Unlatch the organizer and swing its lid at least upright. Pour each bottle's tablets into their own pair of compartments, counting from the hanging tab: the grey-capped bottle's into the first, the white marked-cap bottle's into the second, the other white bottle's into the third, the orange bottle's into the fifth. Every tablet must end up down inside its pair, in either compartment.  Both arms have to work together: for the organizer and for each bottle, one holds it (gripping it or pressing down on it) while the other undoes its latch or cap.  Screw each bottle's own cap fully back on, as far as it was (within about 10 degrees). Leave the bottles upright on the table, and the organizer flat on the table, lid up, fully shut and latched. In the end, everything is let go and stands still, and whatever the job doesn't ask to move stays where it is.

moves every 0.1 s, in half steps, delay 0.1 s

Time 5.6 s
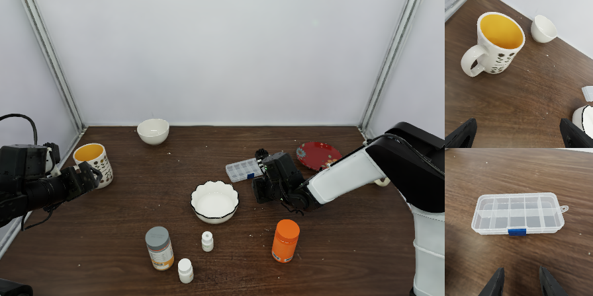C540 R528661401473562573594500535037 L413629374513560579589457518089

R478462536518500506500
R482458531518502506500
R484462528515502504500
R485464526514502505500
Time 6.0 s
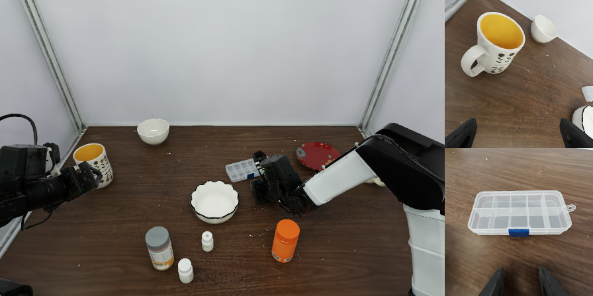C540 R527661402472560575594500535037 L413629374513560579589457518089

R485466526512502504500
R488470523512502504500
R494482515506502502500
R499496504
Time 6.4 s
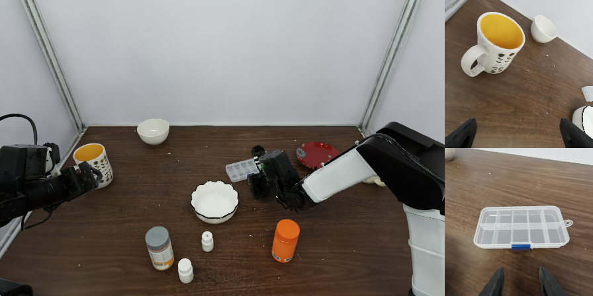C540 R525656406471555578594500534037 L413629374513560579589457518089

R501504498
R501506498
R501504498
R500504497
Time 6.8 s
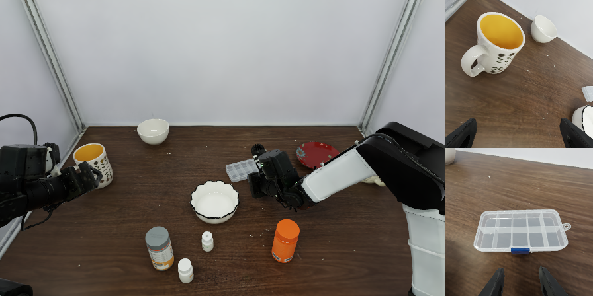C540 R525656406472555578594500534037 L413629374513560579589457518089

hold
hold
hold
hold
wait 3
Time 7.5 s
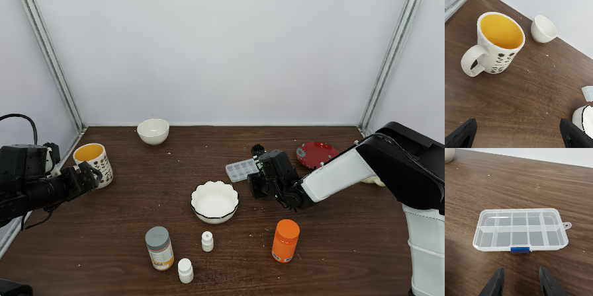C540 R526656406472556578594500534037 L413629374513560579589457518089

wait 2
R494518511
R489540522
R489538522
R495526514
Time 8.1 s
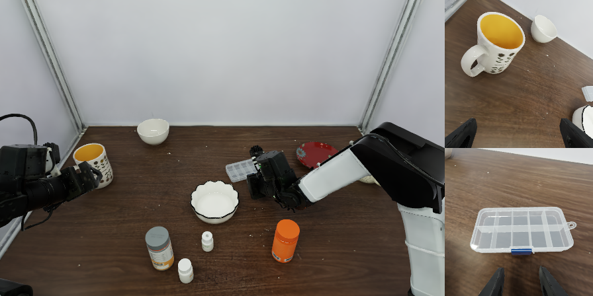C540 R524662407473558577594499534037 L413629374513560579589457518089

R497500508
hold
hold
hold
R497500508
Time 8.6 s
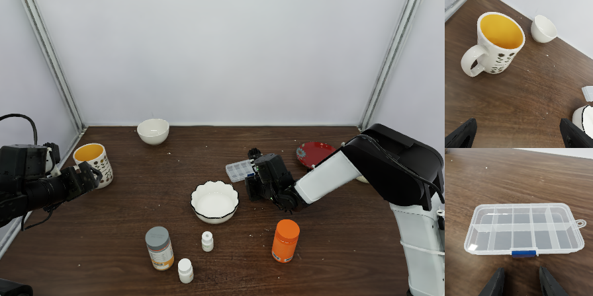C540 R524662408472557578594500534037 L413629374513560579589457518089

R494502511
R492502517
R490500520
R492500514
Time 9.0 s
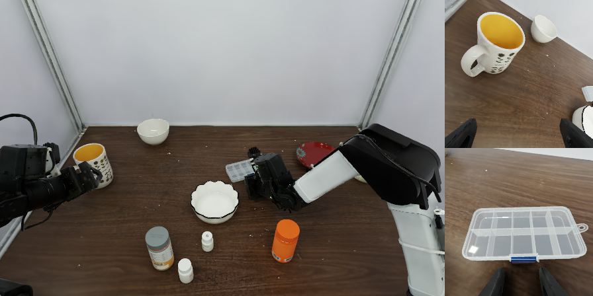C540 R523662409472556578594500534037 L413629374513560579589457518089

R496502505
R499506502
R499508502
R500508500498498496495
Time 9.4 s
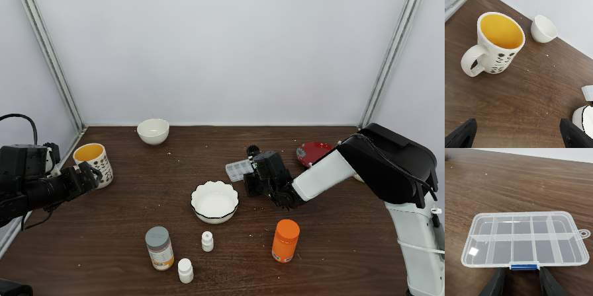C540 R523662411471555578594501534037 L413629374513560579589457518089

R500506500498498496495
R501506498498498496492
R501504498500498497492
R501506498500498497492
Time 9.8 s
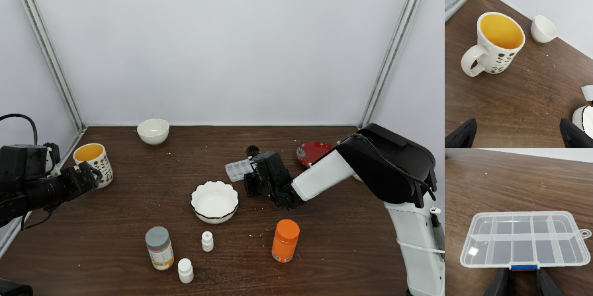C540 R522662411471555578594501534029 L413629374513560579589457518089

R501506498498498499492
R501506498498498499492
R501504498498500499495
R501504498498500499495
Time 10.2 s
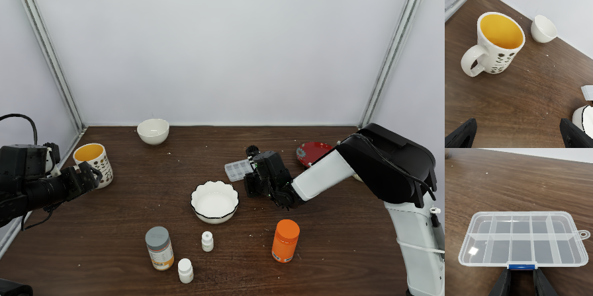C540 R522662411471555578594500535024 L413629374513560579589457518089

R501504498498500499506
R501504498
R501504498
R501504498
R501504498
R501504498
R501504498
R501504498
R501504498
R501504498
R501504498
R501504498
R501504498
R496478499504494505500 L541496518504500501460
R490452500508488513500 L583492536508498499460
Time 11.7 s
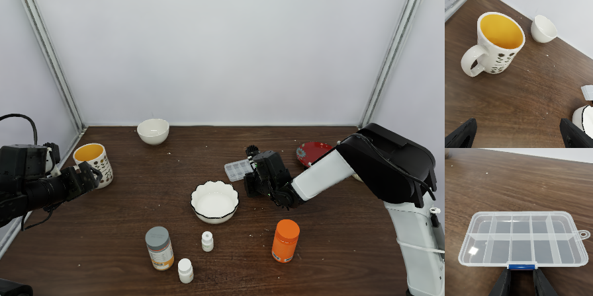C540 R522662412471555578594500535024 L413629374513560579589458518076

R515454496507480510500 L627494547508502496460
R543456492507474510500 L639490554509500492460
R567460487508470509500 L634480557512496487460
R577462487510468507500 L634472557515496484472
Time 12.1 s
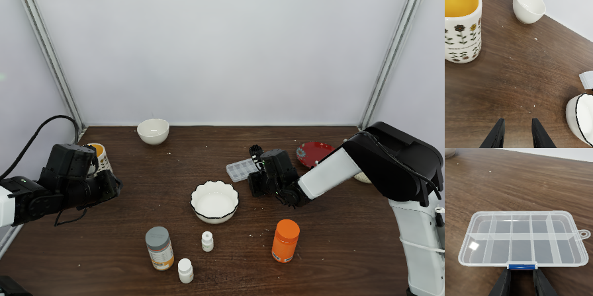C540 R529662411464556574590502543024 L436636378519565574591461511009

R571464485511466506500 L637470560515496484491
R563464479511462506500 L641480558511496486500
R569464484513466502500 L642486553508498486500
R577464490516472499500 L642488551507500488500
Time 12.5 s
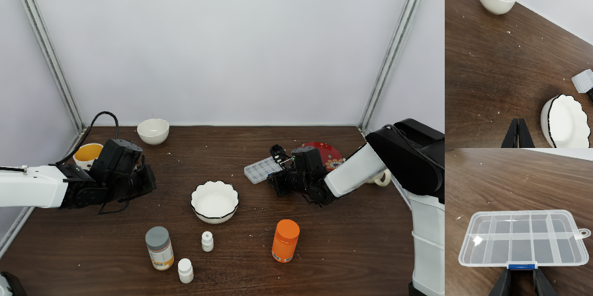C540 R541662411457557570586503551024 L455636384523564574591458507000

R550464493516478499500 L639488548507500488500
R520464490514484501500 L640490547506500489500
R492472487512486501500 L642494543504502491500
R482482481507488500500 L641498542503502492500
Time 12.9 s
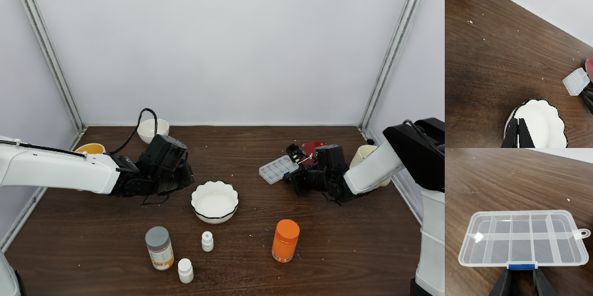C540 R552662412453556568583501556024 L481638391529562573589455503000

R484492481504490501500 L639504538500504493500
R487500480503492500500 L634512535498504496500
R487500480502492501500 L631518532496504499500
R489498482502494501500 L630520529496504502500
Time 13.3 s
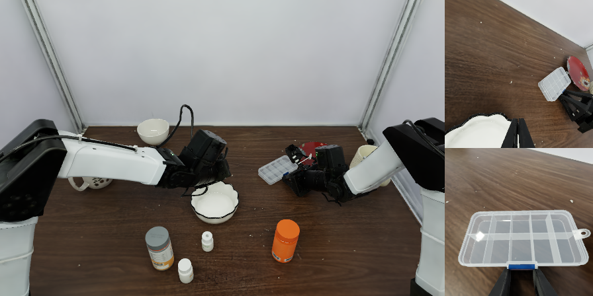C540 R552662412452556568582500557024 L505639398535560572587451499000

R489498482502494501500 L638512533500506497500
R489498482502494501500 L645504536502506491500
R489498482502494501500 L613528536502504494500
R489498482502494501500 L575558533
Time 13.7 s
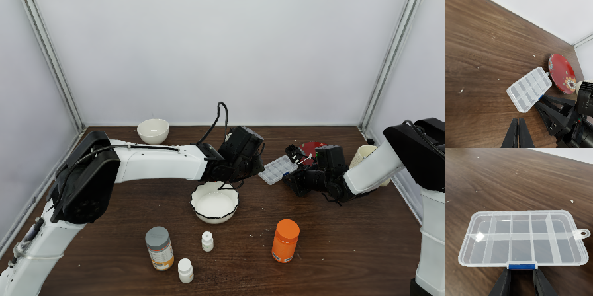C540 R552662411452556567582500558024 L529639406541556572584446494000

R489498484502494501500 L534572521495500504500
R492498487 L520564517494500505500
R494498491 L510530510
R496498492 L508500506
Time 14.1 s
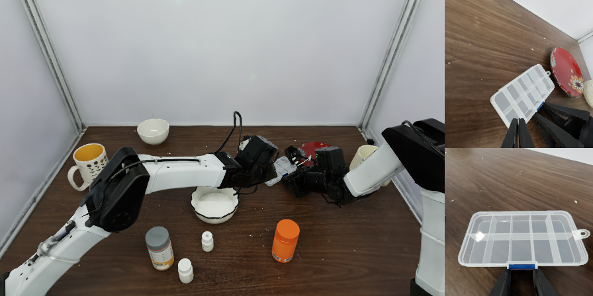C540 R551662410451555567581500559024 L533651408540559570586449494000

R498498493 L505488504
R498498496 L506486502
L503488502
L502492501
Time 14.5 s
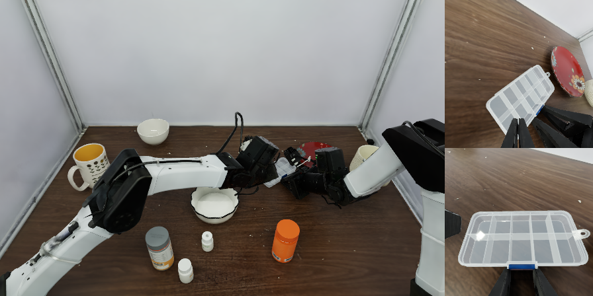C540 R550662409450555566580500560024 L534651408540559570586449494000

L502494501
L502494501
R502498504 L502494501
R502498504
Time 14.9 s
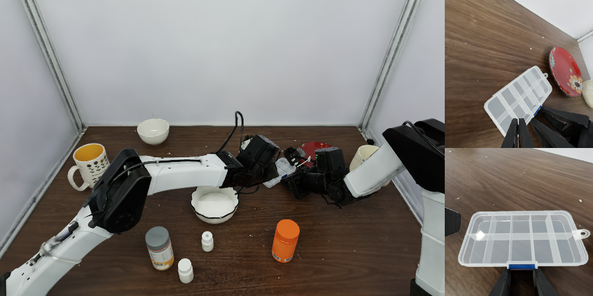C540 R550662409450556566580500560024 L534650408541559570585448494000

R502498504
R502498504
R502498504
R502498504 L502516504501498498500
R502498504 L504530508
R502498504 L504550508
L503564510502496501500
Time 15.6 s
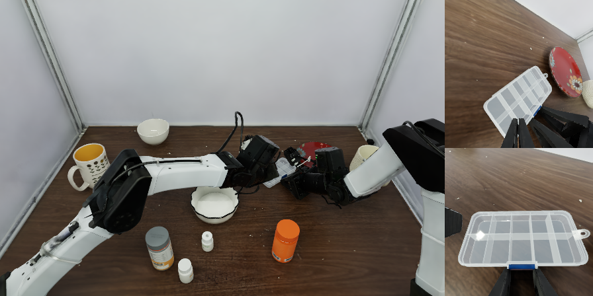C540 R550662409450556566580500560024 L534651408540559570585448495000

L503550510
L501528508
L498518506
L496518505
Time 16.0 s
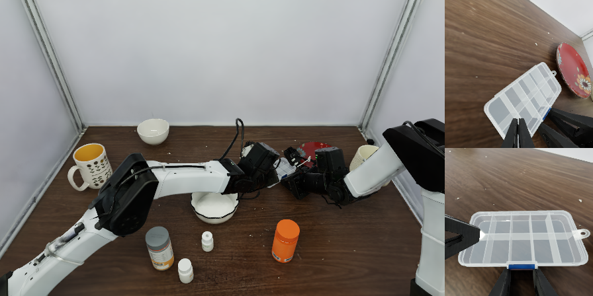C540 R550662409450556566580500560024 L535656409540559570585448495000

R511518486478502486500 L495518504
R519536467454504471500 L495518504
R521532466446504462500 L495518504
R522528464443504460500 L493516502
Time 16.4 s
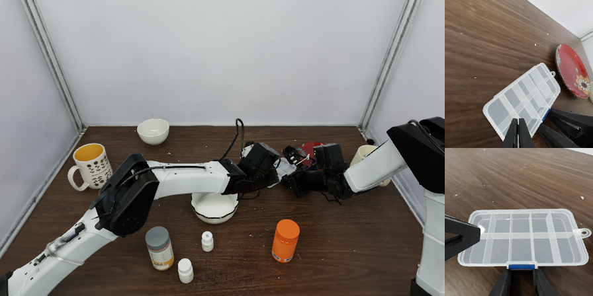C540 R551662409454566560580501560024 L536656409541557571584447495000

R513512480453502465500 L493516500
R502496497464500471500 L492518497
R500496497477500481500 L492516497
R497502500487500488500 L491518496496500505500
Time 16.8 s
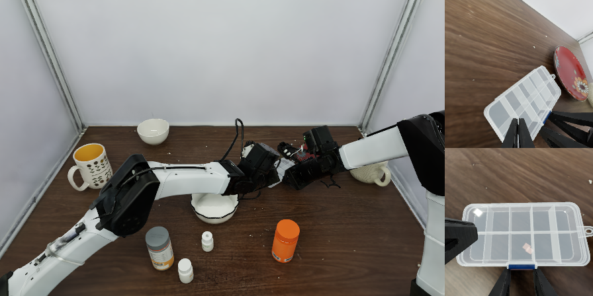C540 R552660408465582546580501559024 L536655410541556573584445495000

R496510499495500494500 L494482495499500502500
R495508504 L494442498502500497500
R490504510 L489414482
R489502512 L482388467
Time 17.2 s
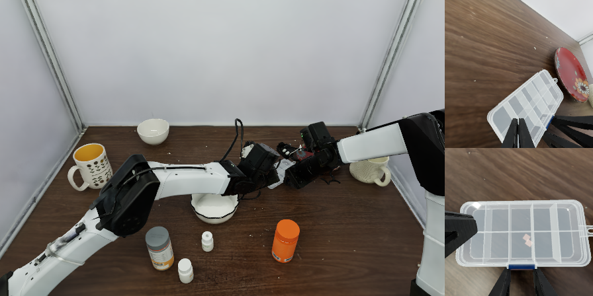C540 R552661406468584543581501559024 L535656410540556572584446495000

R490500513 L475394429500500500500
R493498512 L478398406497500500500
R511494486474500481500 L497400420502502494500
R525490456446502462500 L515400449505502486500
